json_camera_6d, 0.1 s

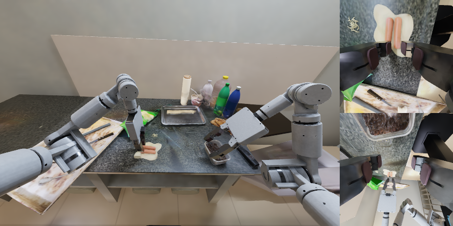R 230 199 669, -61 63 48, 0 61 -80, 100. L -181 225 757, 3 80 60, -2 60 -80, 40. Base. Camera 692, 4 -80 -60
{"right": {"position": [0.230, 0.199, 0.669], "rotation": [0.796, 0.483, 0.364, -0.004, 0.606, -0.796], "gripper": 0.100}, "left": {"position": [-0.181, 0.225, 0.757], "rotation": [0.999, -0.013, -0.029, -0.016, 0.600, -0.800], "gripper": 0.040}, "base": [0.000, 0.000, 0.000]}

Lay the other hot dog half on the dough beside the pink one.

{"right": {"position": [0.230, 0.200, 0.669], "rotation": [0.796, 0.483, 0.364, -0.004, 0.606, -0.796], "gripper": 0.101}, "left": {"position": [-0.179, 0.223, 0.756], "rotation": [0.999, -0.017, -0.032, -0.015, 0.600, -0.800], "gripper": 0.078}, "base": [0.000, 0.000, 0.001]}
